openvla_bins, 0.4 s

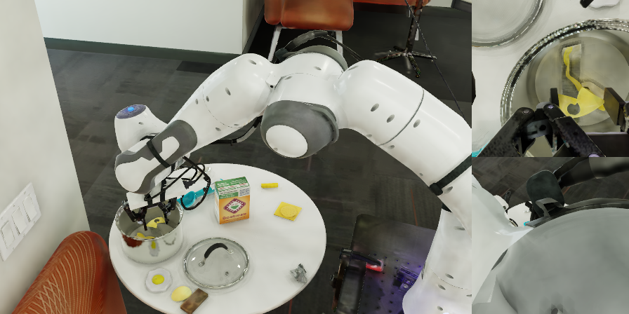R -212 174 1274, 6 81 59, -93 26 -26, 51. Camera 973, 0 -81 -59

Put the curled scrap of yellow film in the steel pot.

129 146 140 128 127 129 49
